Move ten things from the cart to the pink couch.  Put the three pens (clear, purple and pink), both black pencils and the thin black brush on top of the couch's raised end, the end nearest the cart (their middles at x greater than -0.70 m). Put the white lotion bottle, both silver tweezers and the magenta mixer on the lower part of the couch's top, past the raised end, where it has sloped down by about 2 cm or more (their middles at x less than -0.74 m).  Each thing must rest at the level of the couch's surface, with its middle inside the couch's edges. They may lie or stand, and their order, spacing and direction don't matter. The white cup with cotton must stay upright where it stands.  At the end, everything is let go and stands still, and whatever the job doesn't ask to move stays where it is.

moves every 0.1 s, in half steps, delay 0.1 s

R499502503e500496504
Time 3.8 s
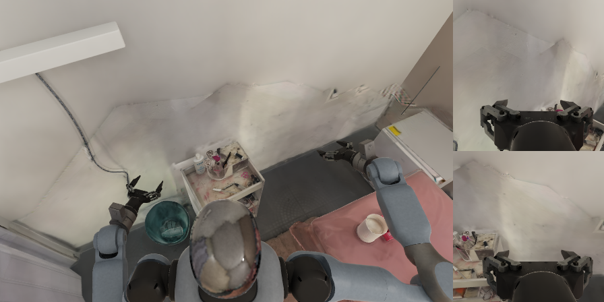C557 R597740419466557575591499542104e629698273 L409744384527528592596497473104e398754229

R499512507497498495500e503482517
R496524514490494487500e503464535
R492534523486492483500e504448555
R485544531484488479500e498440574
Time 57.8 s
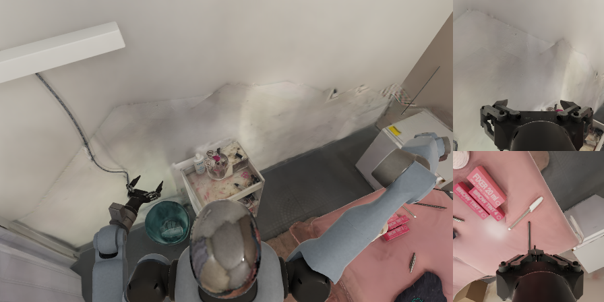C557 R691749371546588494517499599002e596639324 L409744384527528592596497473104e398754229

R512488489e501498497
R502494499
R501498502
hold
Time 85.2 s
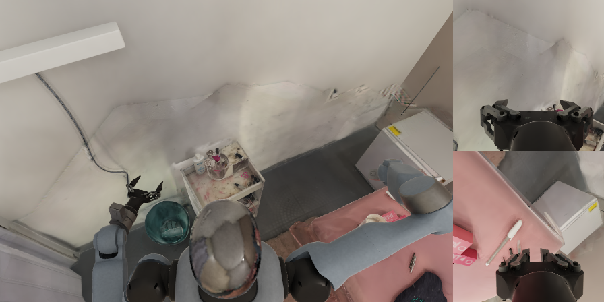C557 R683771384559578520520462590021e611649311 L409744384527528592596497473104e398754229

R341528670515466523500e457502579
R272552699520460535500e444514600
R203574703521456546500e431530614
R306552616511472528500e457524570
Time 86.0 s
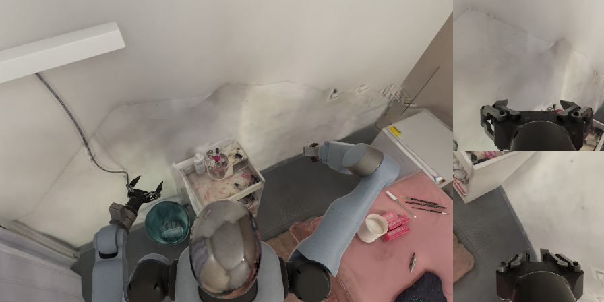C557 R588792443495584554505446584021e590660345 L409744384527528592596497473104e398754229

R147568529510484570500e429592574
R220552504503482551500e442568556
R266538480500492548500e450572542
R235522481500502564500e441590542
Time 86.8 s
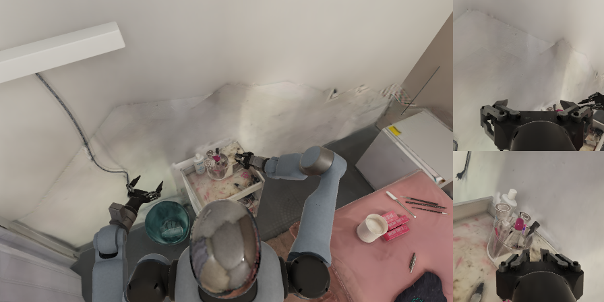C557 R492803443438555556536457583021e570686362 L409744384527528592596497473104e398754229

R453504485498502513500e487520505
R493500499
hold
hold
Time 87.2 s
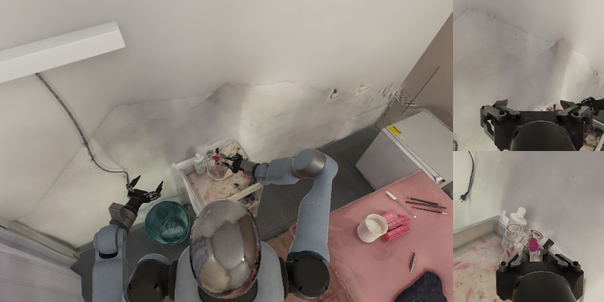C557 R481804440434550556541462583021e566691363 L409744384527528592596497473104e398754229

hold
R484512512500500500514
R472522523500502500514
R472518520500502500510
R480514518
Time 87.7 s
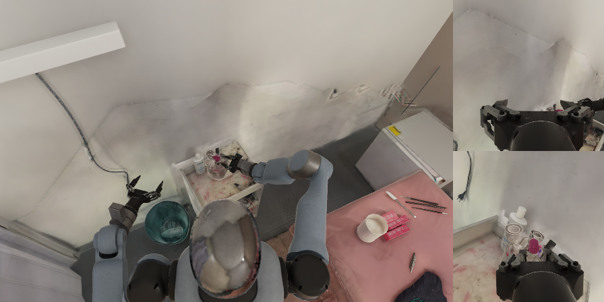C557 R478807443434550556541462583034e563694364 L409744384527528592596497473104e398754229

R483514519e496528500
R481514515e497528499
R486510512
R491508512
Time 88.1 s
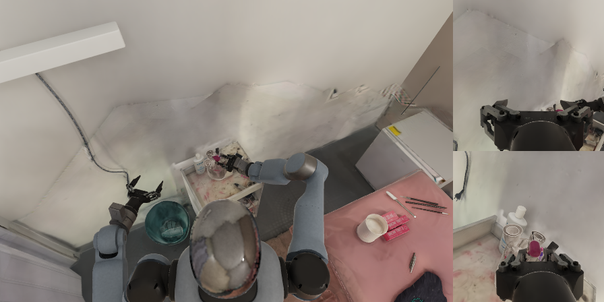C557 R474809446434550556542462582035e561699364 L409744384527528592596497473104e398754229

R487506510
R489508509
R489508509
R491506508
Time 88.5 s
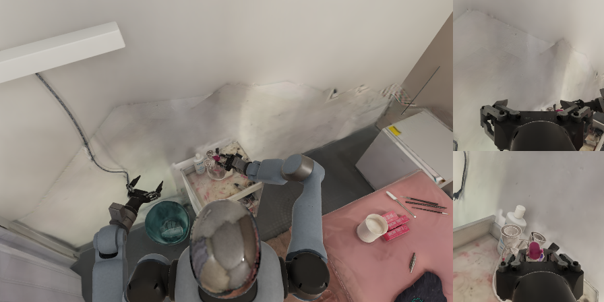C557 R472811448434550556542462582035e559702364 L409744384527528592596497473104e398754229

R496502505
Re508506498
Re508506498
hold
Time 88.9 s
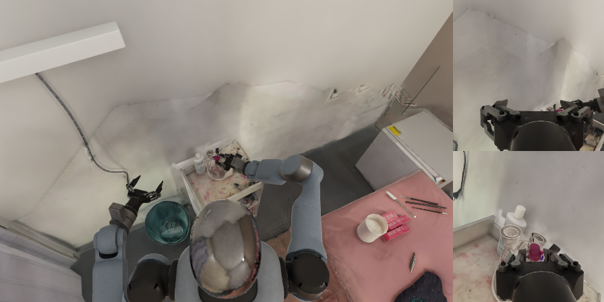C557 R471811449434550556541461582035e558703364 L409744384527528592596497473104e398754229

hold
hold
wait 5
R500502500500500500465
R500502500500500500465
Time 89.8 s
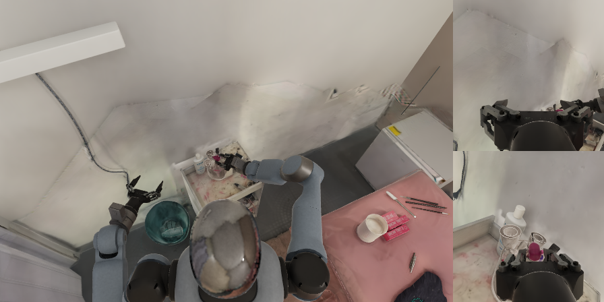C557 R471811449434550556542462582030e559703364 L409744384527528592596497473104e398754229

R500500500500500500475
R499500498500500500475
R499500498500500500475
R499474498
R499448498
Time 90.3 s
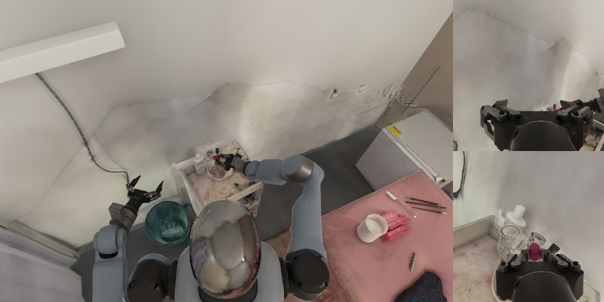C557 R472811448434550556542462582026e559702364 L409744384527528592596497473104e398754229

R497418504
R497406502
R496396500
R495394496
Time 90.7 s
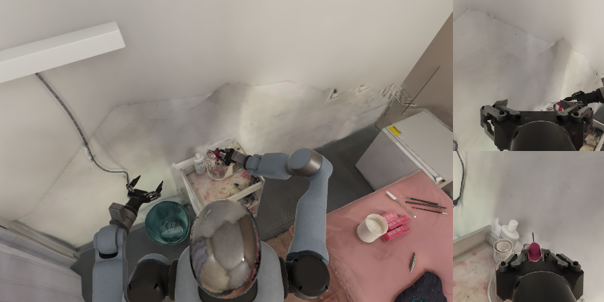C557 R472796449435551557542461582026e564691364 L409744384527528592596497473104e398754229

R502394495e544432480
R509396492e548436475
R535408492
R552416491
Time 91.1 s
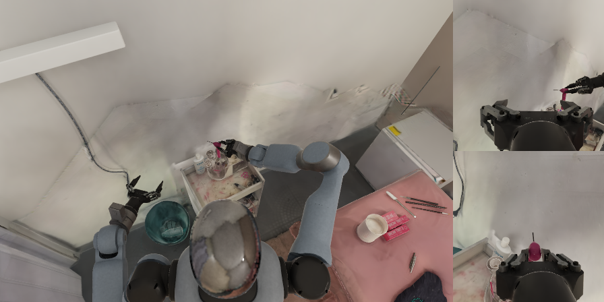C557 R475776448435550557542461582026e572678360 L409744384527528592596497473104e398754229

R540454494
R511484496
R493502492
R496502497
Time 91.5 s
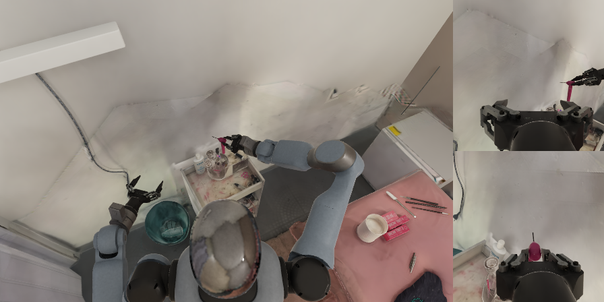C557 R481768448435550557542462582026e578671356 L409744384527528592596497473104e398754229

hold
hold
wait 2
R508498502e505500497
R534498511503504496490e520502491
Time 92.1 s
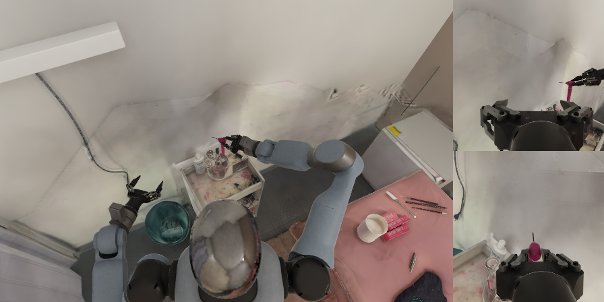C557 R481768447434550556541462583026e579671356 L409744384527528592596497473104e398754229

R571494524505508493490e541504479
R606492534509510491490e560508468
R639490539511514487490e574512456
R675490542511518482490e587514442
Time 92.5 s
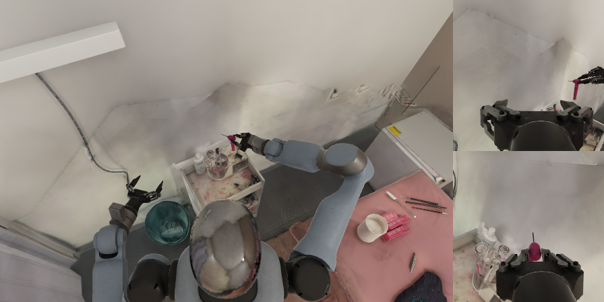C557 R497767452441552562542455578026e587673351 L409744384527528592596497473104e398754229

R704488537513522481490e597518427
R734488529515526478490e600524412
R761490516515530473490e599528399
R780490496513534470490e594530385
